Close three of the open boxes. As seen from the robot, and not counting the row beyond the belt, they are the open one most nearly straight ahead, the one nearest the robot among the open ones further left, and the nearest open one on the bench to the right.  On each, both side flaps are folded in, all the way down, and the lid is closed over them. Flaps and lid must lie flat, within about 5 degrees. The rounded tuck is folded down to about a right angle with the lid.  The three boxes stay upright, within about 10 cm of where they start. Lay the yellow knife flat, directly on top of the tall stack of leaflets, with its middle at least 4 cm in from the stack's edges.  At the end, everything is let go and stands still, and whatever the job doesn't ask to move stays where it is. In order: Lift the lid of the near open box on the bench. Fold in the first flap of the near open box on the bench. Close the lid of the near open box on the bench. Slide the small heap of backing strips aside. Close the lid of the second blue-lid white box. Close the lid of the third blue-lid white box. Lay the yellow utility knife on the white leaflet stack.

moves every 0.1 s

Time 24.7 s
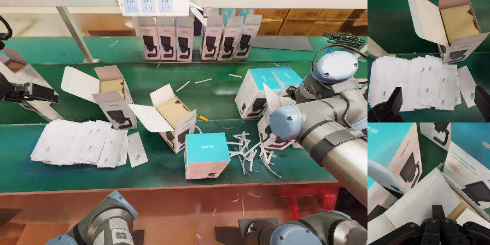C557 R622620357541584536566500425000 L405582325497588548600501504088

R497472446512506492540
R497487430515507490540
R498496432513506492540
R498511433510505493540
R497517436509504494540
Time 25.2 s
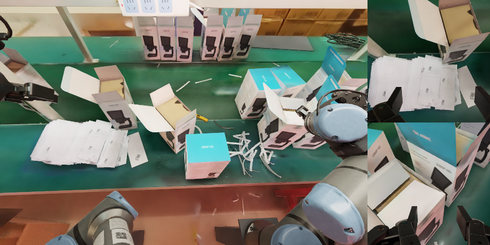C557 R621617327555570546559507419056 L405582325497588548600501504088

R498515458506502496537
R499507482503501499525
R501502498500500500513
hold
hold
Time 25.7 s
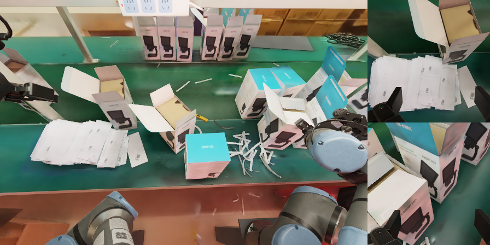C557 R620619320557567548558509419087 L405582325497588548600501504088

hold
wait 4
R475500501503502498500
R450500502506503496500
R426499504506502496500
R423501505503501498500
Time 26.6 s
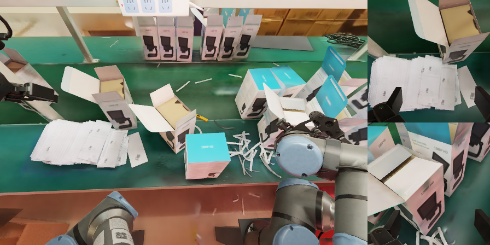C557 R602620320561562550556511418087 L405582325497588548600501504088

R426502507
R430503510
R457503517
R480503523
R499501534
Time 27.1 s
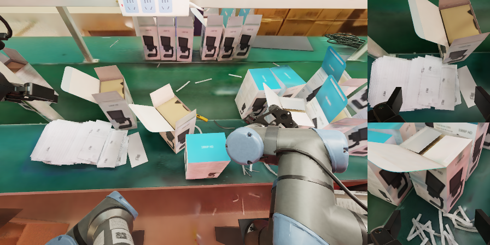C557 R581621328561562550556511418087 L405582325497588548600501504088

R499501541
R500501547
R500501548
R501501543
R502500538
